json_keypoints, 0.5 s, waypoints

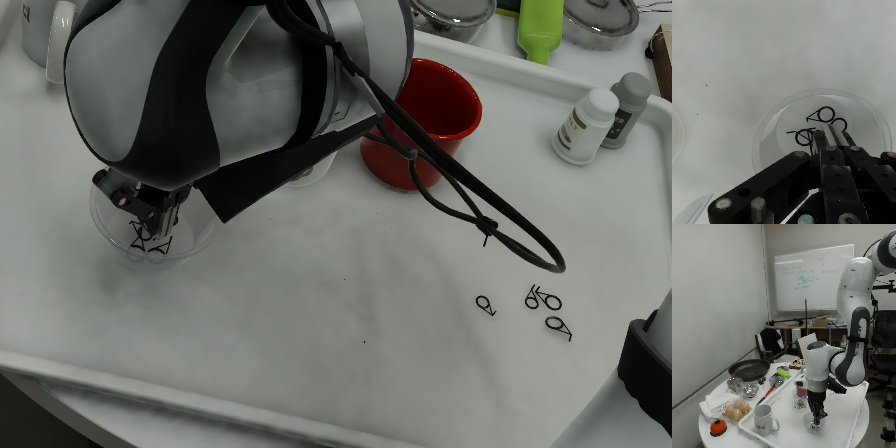R 417 213 45, -1 0 -100, -82 58 1, 1. Camera -93 177 705, 64 -11 -76, 14 -95 26
{"arm": {"points": [418.3, 212.5, 164.6, 426.1, 206.8, 44.5, 408.8, 219.0, 44.7]}}

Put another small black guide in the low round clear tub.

{"arm": {"points": [417.7, 213.5, 164.5, 432.4, 203.3, 44.4, 402.8, 224.3, 44.5]}}
